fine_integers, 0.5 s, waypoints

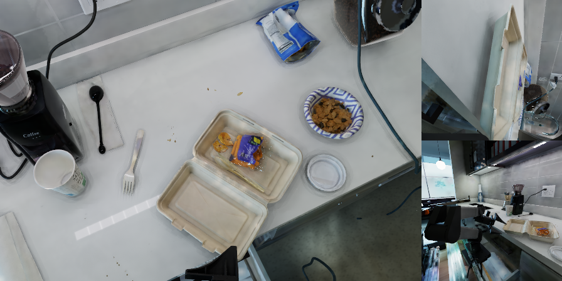R 179 -60 41, 79 -46 -39, 31 -25 92, 74. Camera 153 1 776, 37 -19 -91, -46 -89 0
17895,-5968,4148,18018,9667,7051,7400

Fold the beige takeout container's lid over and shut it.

17856,-6176,4329,17979,9545,7041,7368
